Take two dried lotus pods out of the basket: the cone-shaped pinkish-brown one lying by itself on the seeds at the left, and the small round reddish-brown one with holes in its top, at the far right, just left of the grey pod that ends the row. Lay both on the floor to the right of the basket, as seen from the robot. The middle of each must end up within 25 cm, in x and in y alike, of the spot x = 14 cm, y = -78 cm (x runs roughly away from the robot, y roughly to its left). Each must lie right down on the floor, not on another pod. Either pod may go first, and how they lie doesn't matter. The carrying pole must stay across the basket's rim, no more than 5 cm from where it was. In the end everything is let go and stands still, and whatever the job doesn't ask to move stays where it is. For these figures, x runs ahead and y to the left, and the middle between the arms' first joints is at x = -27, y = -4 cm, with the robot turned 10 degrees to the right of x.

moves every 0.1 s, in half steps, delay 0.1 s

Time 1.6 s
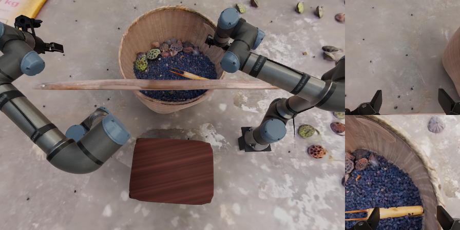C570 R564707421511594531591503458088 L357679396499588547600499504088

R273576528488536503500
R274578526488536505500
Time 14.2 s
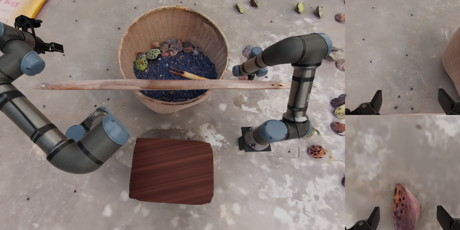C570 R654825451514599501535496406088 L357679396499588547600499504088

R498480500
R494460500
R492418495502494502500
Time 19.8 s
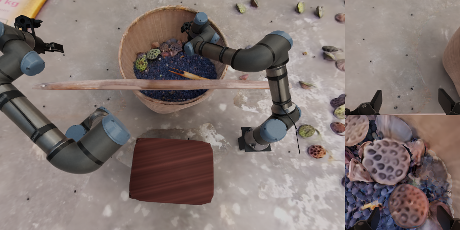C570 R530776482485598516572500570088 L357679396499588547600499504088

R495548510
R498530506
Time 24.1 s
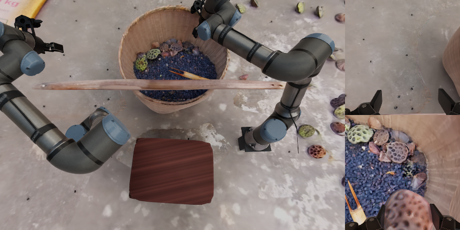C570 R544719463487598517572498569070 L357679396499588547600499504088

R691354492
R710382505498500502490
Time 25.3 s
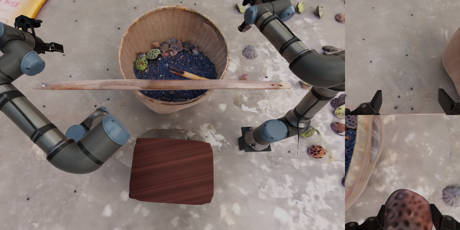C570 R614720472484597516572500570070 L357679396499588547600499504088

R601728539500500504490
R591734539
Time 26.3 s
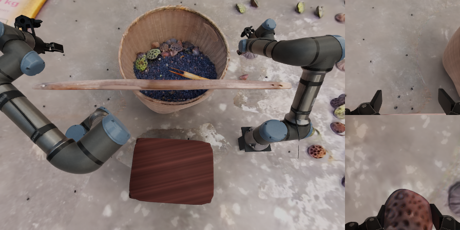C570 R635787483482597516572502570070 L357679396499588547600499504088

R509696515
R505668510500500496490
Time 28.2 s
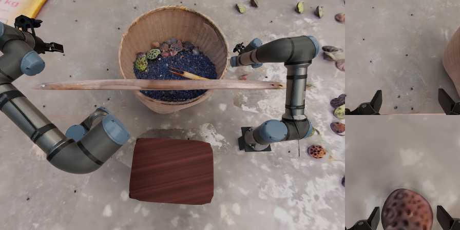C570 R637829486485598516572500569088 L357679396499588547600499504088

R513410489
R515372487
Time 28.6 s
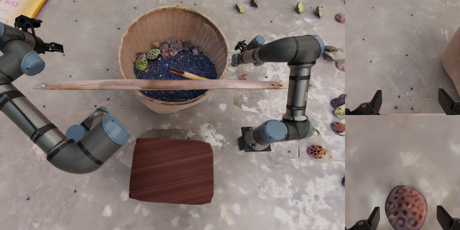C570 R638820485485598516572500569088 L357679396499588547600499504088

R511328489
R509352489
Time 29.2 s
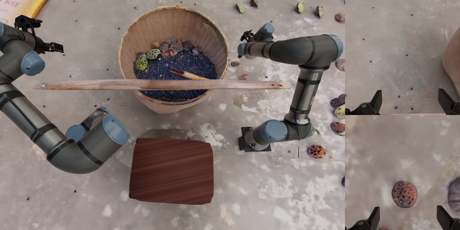C570 R639795483485598516572500569088 L357679396499588547600499504088

R502484498
R502492498
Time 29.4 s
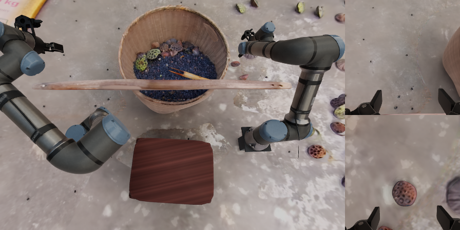C570 R639793483485598516572500569088 L357679396499588547600499504088

hold
hold
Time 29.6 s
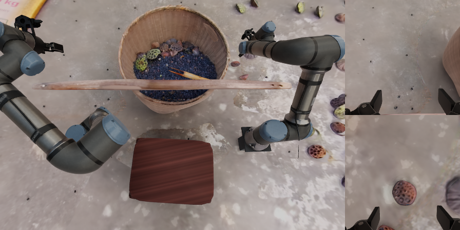C570 R639792483485598516572500569088 L357679396499588547600499504088

R500504500
R498504500
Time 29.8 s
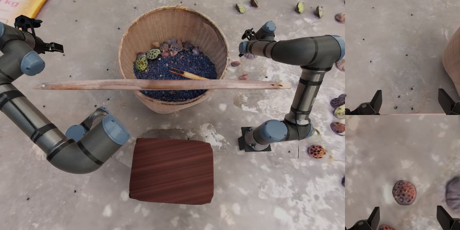C570 R639792483485598516572500569088 L357679396499588547600499504088

R498504500
R498504502
R498504500
R500504500
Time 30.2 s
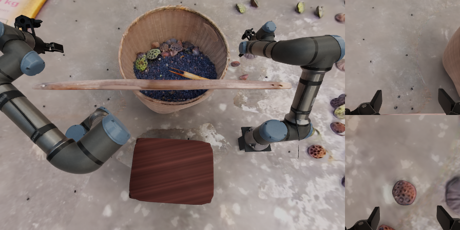C570 R639792483485598516572500569088 L357679396499588547600499504088

hold
hold
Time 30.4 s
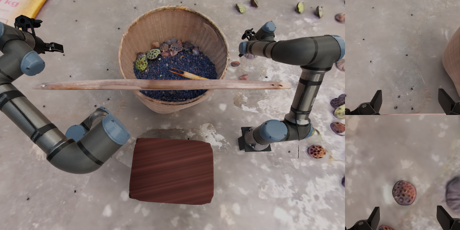C570 R639792483485598516572500569088 L357679396499588547600499504088

hold
hold
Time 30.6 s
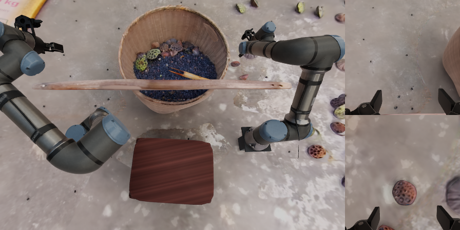C570 R639792483485598516572500569088 L357679396499588547600499504088

hold
hold
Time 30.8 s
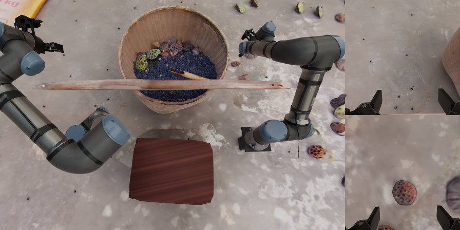C570 R639792483485598516572500569088 L357679396499588547600499504088

hold
hold
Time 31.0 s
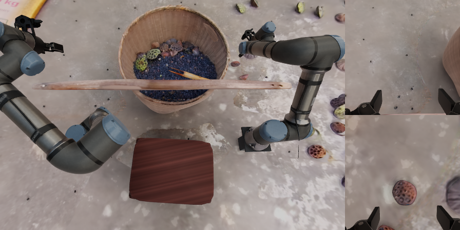C570 R639792483485598516572500569088 L357679396499588547600499504088

hold
hold
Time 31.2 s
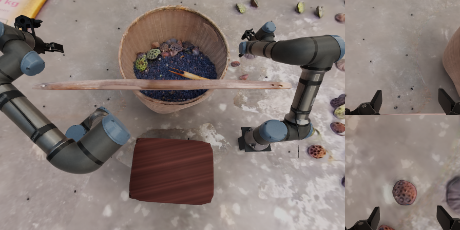C570 R639792483485598516572500569088 L357679396499588547600499504088

hold
hold
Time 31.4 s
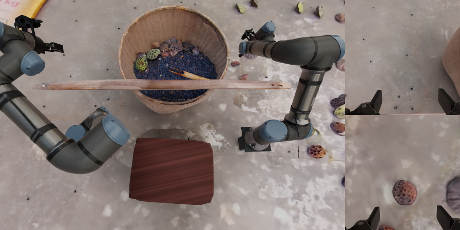C570 R639792483485598516572500569088 L357679396499588547600499504088

hold
hold
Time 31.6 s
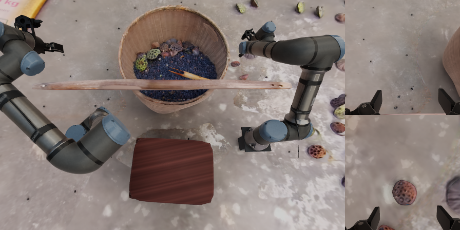C570 R639792483485598516572500569088 L357679396499588547600499504088

done
